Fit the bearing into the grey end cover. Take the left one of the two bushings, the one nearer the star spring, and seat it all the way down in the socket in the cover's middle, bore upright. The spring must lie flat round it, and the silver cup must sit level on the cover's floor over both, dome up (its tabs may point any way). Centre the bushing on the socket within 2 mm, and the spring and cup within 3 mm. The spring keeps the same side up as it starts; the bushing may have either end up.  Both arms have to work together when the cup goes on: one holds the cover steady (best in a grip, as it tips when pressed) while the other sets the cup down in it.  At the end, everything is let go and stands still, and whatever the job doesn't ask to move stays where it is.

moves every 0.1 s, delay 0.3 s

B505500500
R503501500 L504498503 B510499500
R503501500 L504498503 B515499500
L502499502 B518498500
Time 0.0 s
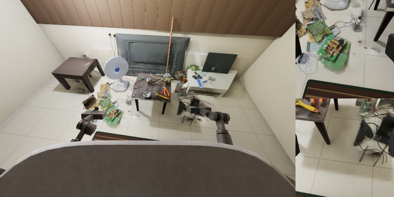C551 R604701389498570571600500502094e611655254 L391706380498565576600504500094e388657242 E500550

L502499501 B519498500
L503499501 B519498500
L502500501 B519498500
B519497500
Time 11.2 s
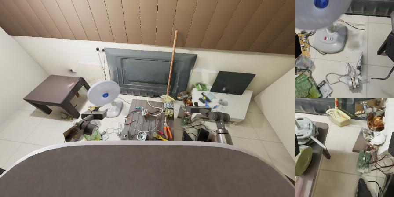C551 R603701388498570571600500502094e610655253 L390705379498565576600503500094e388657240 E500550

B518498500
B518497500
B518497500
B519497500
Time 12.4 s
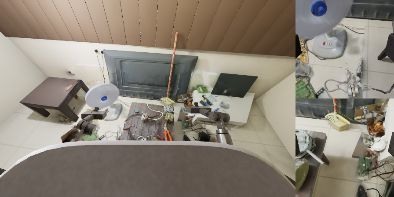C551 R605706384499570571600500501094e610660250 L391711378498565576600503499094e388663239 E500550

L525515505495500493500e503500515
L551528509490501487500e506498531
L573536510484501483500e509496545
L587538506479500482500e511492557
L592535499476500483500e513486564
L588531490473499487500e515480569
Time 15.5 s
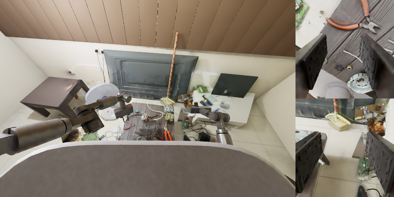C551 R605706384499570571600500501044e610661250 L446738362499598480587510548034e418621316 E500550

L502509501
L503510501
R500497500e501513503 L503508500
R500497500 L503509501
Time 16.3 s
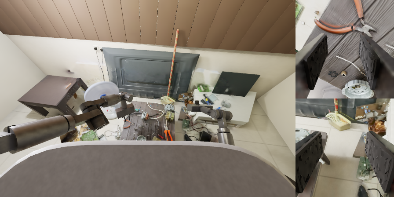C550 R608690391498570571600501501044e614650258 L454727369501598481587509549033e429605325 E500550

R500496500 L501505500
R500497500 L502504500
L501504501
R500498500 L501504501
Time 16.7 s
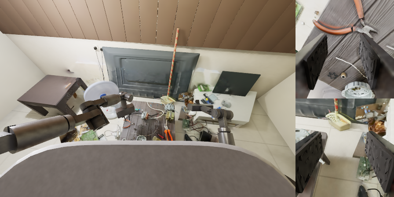C552 R604693387498570571600501502044e612656254 L450733364501598481587509549033e426610319 E500550

R500498500 L501504501
L501504501
R500498499 L501503500
R500498499 L502503500
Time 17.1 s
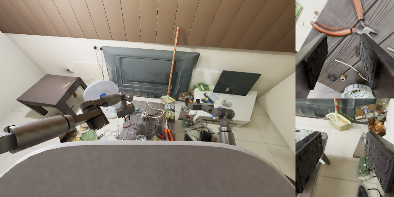C552 R605692385498570571600501503044e613657252 L451733361501598481586509549033e427611316 E500550

L502503501
L501504501
L501504501
R500498500 L501504501
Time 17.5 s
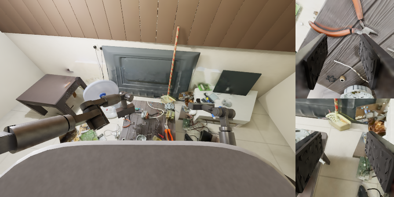C552 R605690384498570571600501503044e613657253 L452733361501598481587509549033e428611316 E500550

L501503500
hold
R500498500
R500498500
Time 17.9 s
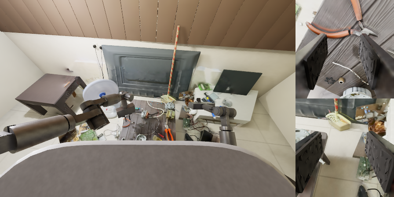C552 R605688386499570571600501501044e611656255 L452732365500598481587509548033e427610320 E500550

hold
hold
hold
L501502499e499502499
L504505494500501500500e498508496
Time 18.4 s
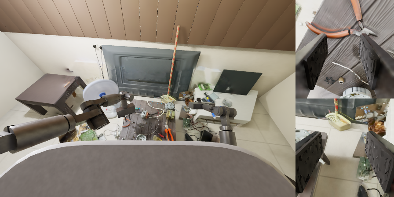C552 R605688386499570571600501501044e611656255 L452732365500598481587509548033e427610320 E500550

L507510489500503500500e496516491
L509515483500504500500e495523487
L512518478500504501500e493528482
L513519474501504501500e493531478
L515518472502504500500e488537473
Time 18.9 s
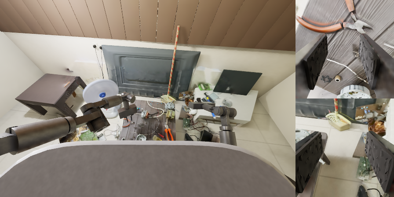C552 R605687386499570571600501501044e611656255 L457734362501598481589508545033e426615317 E500550

L513517469502503500500e488537469
L511514469503502500500e489536465
L510510469504501500500e488536462
L508507469505499500500e488533461
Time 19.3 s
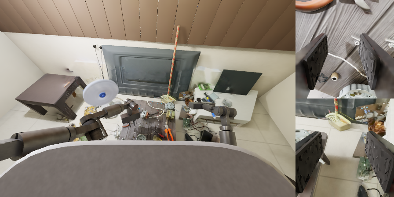C552 R605687386499570571600501501044e611656255 L463740352499599484591507541033e422628307 E500550

L506503471505498500500e489530460
L503500473505498500500e490526461
L501497476505497499500e490522463
L498496479504496499500e490518467
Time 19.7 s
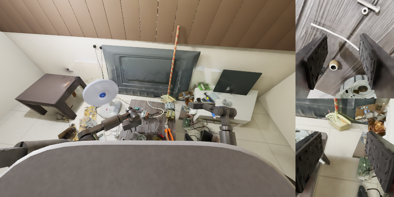C552 R605687386499570571600501501044e611656255 L467743340499600491591505542033e417642292 E500550

L497496483503496500500e493514473
L498496487503497500500e495510480
L499498492e496506487
L498500497e498502495
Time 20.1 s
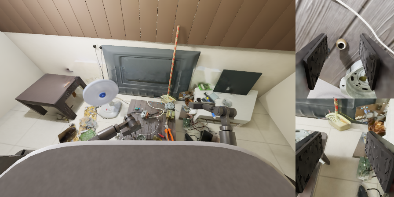C552 R605687386499570571600501501044e611656255 L467741331501600497589501546033e413651278 E500550

hold
hold
hold
hold
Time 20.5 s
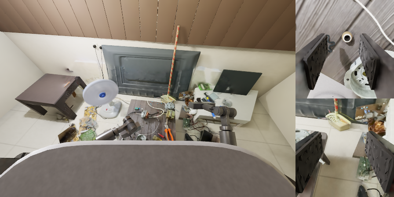C552 R605687386499570571600501501044e611656255 L466740328501600499588500548033e412653273 E500550

L501507501e502500500
L503519501500499500500e505499501
L504521501e505499501
L502510501e502500500
L502501501
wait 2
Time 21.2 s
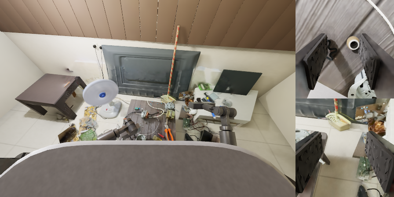C552 R605687386499570571600501501044e611656255 L466747328500600499587500549033e412653274 E500550

hold
L502503500e501500500
L505508500e504500500
L505508500e505499500
L503504500e502500500
hold
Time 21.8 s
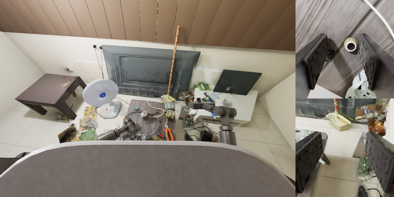C552 R605687386499570571600501501044e611656255 L466748328500600499587501549033e413653274 E500550

hold
hold
hold
L501500501e500501499
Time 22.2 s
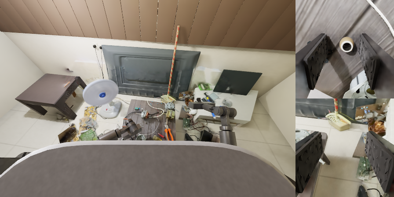C552 R605687386499570571600501501044e611656255 L467750328500600499587501549033e415652274 E500550

L503499502e501500500
L503499502e501500501
Le499501500
hold
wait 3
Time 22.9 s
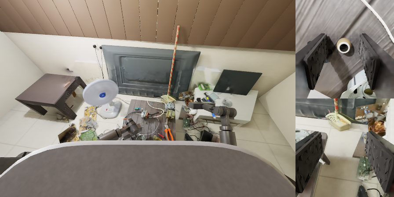C552 R605687386499570571600501501044e611656255 L468750329499600499587501549033e415652275 E500550

L500500500500500500495
L500500500500500500495
L500500500500500500494
L500501500500500500494
L500501500500500500494
L500500500500500500494
L500500500500500500494
